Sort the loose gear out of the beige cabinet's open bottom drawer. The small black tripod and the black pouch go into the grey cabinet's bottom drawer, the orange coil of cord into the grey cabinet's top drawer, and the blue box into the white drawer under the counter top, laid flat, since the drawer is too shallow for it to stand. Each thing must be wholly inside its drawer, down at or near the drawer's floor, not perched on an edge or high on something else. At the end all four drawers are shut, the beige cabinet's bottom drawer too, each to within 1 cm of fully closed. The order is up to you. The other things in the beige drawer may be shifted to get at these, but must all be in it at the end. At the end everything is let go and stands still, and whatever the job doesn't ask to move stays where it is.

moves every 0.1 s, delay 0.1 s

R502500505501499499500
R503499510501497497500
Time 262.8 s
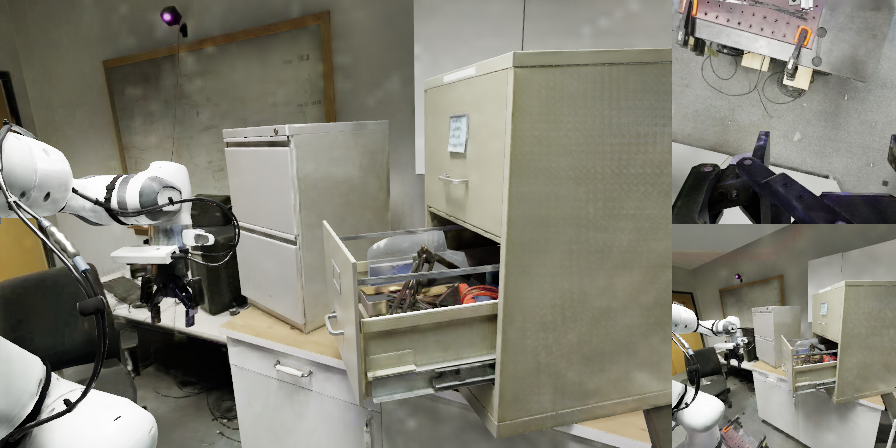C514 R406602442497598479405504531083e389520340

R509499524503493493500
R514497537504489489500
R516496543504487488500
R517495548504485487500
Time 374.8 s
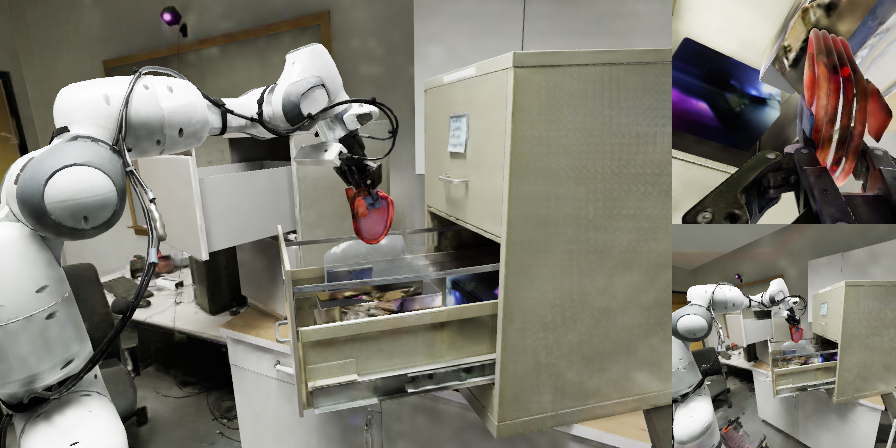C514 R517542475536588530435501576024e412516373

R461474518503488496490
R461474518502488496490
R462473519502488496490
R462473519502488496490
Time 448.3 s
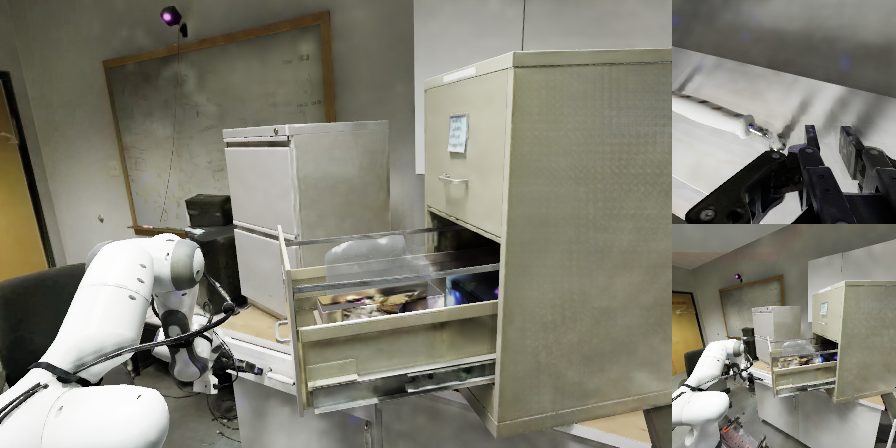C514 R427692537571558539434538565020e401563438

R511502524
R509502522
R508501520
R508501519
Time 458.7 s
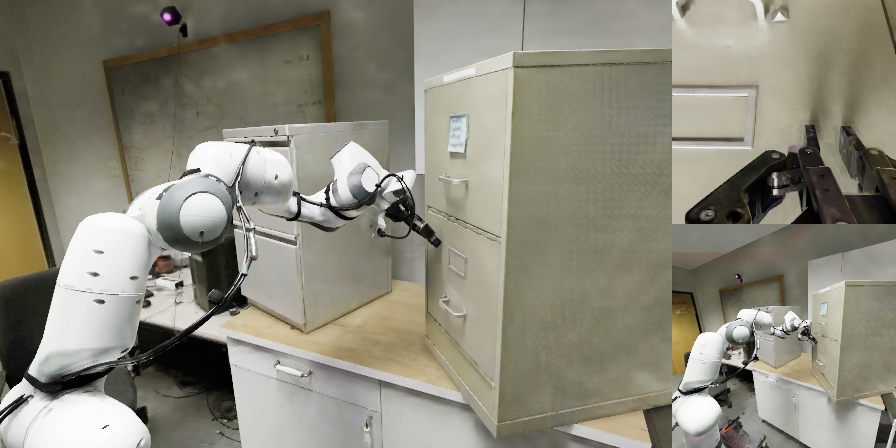C514 R562578497568572514482499598020e435532403

R518501504
R518501503
R518501503
R518501503
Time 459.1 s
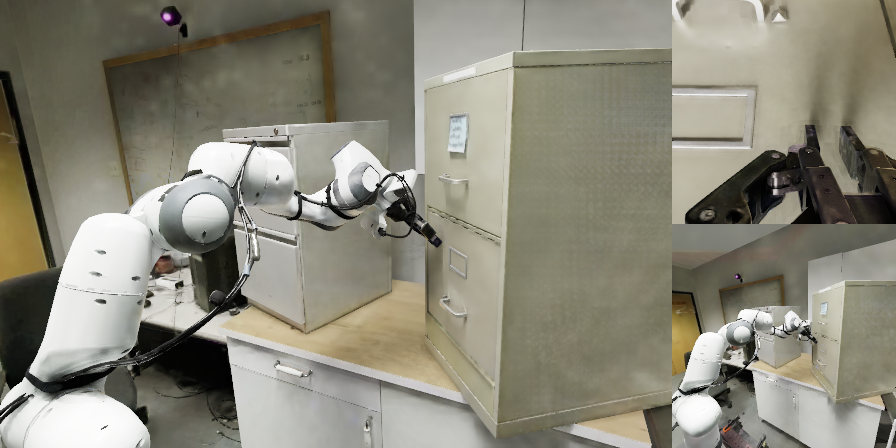C514 R562578497568572513481499598020e435532403

R518501503
R518501503
R518501503
R518501503
R518501503
R513500502
R508500501
R494496499
R480492496
R468488493
R456476488500500499540
R449464483500500499540
R454462480499501500540
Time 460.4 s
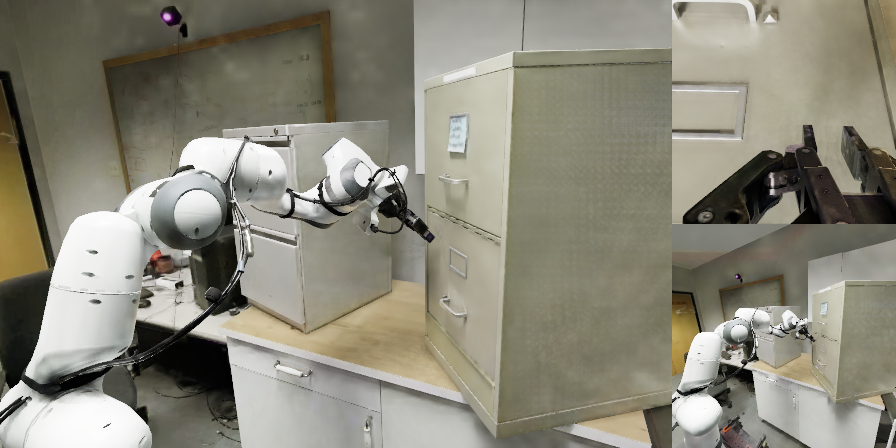C514 R556573499569571515480499598028e432530401

R460465478498502501540
R472480480498502501540
R483493484498502500533
R490503487498501500525
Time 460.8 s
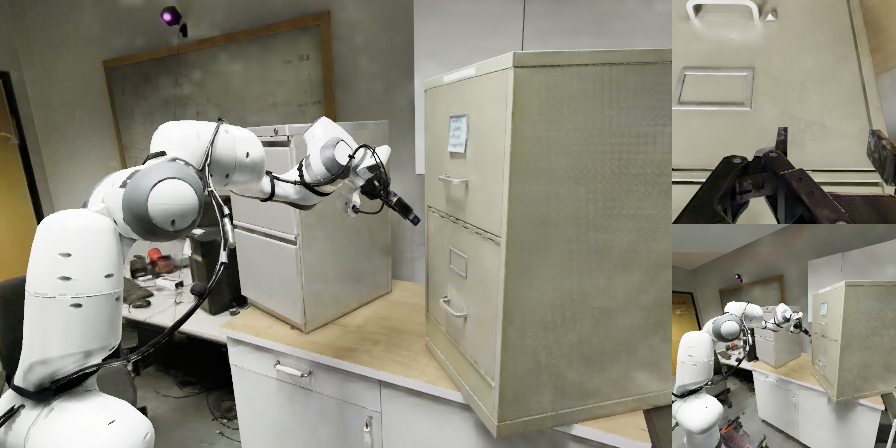C514 R547561497569571516480498598063e426524395

R493507489497502500516
R494505490498502500506
R494503491
R493501492
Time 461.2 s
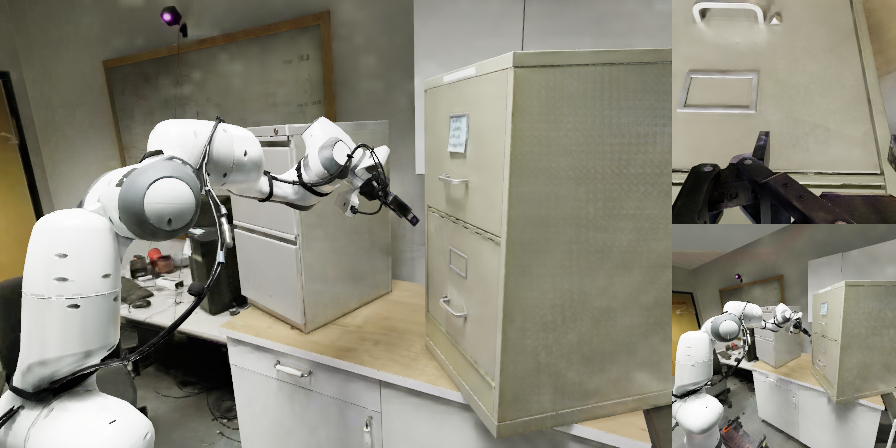C514 R546562496569571515480499598083e426524394

R494500494
R495499496
R497499498
hold
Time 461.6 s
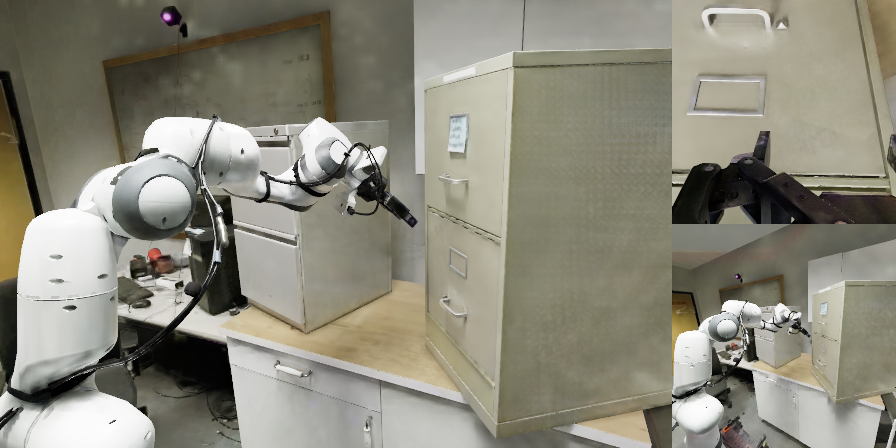C514 R545562494569571513481500598083e425523392

hold
R501501501
R502501501
R502500501
R502500501
R502500501
R502500501
R502500501
R502500501
R502500501
R502500501
R502500501
R502500502
R502500502
R502500502
R501499502
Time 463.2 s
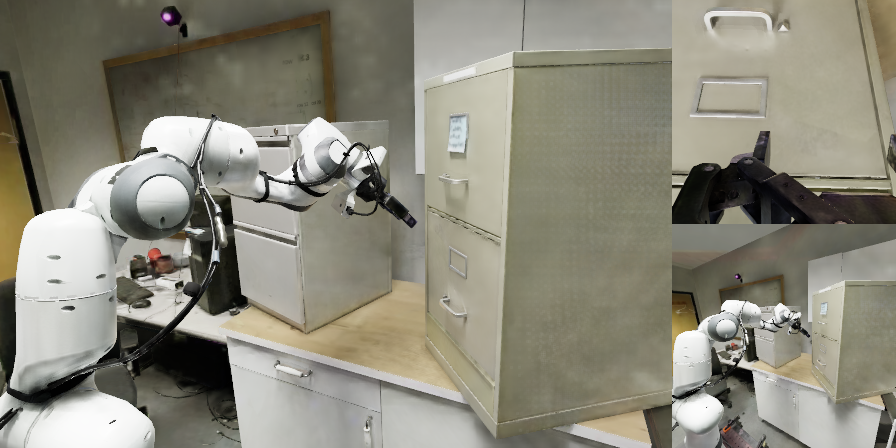C514 R545563493569571513481500598083e424523392

R501499502
R501498502
R501499502
hold
hold
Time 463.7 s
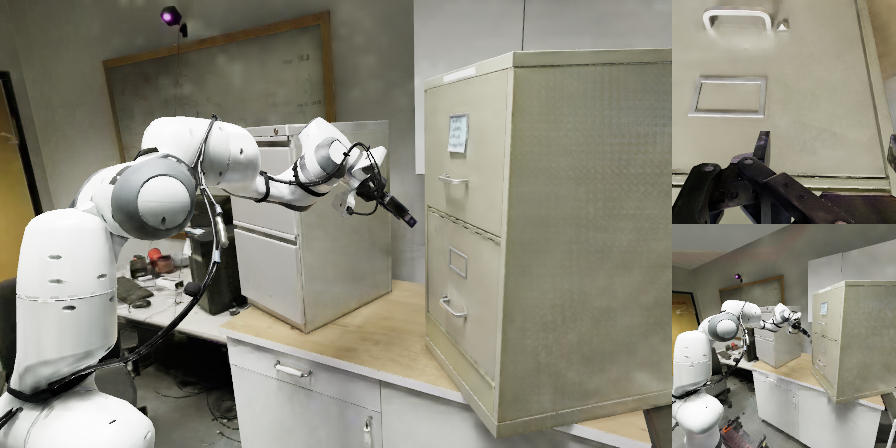C514 R545563494569571513481500598083e425523392

hold
hold
hold
hold
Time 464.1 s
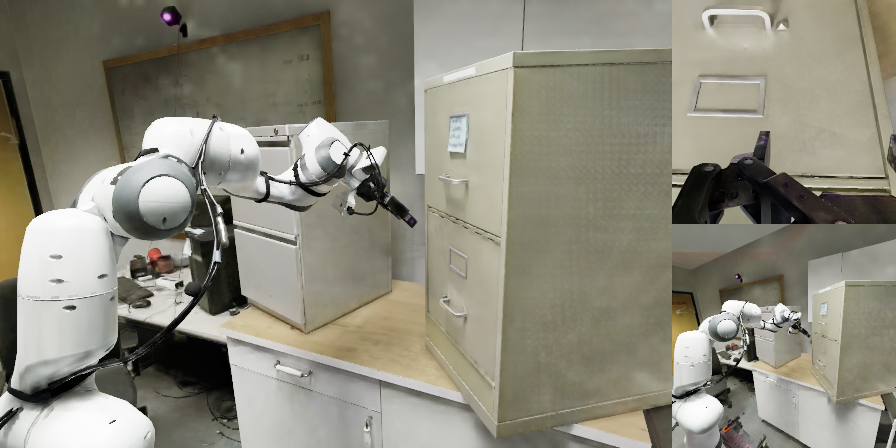C514 R545563494569571513481500598083e425523393

hold
hold
hold
hold
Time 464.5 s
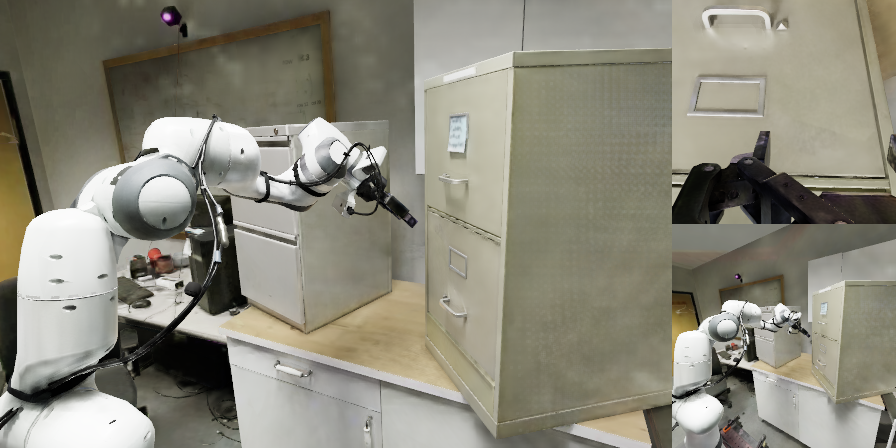C514 R545563494569571513481500598083e425523393

hold
hold
hold
hold
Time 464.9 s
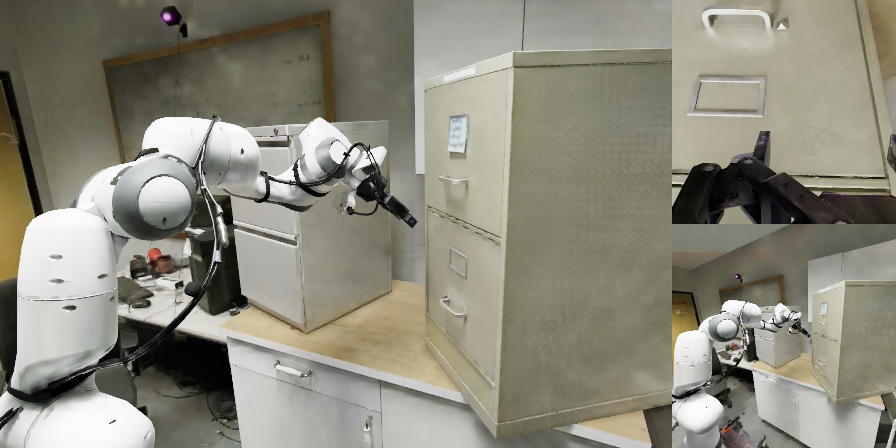C514 R545563494569571513481500598083e425523393

done
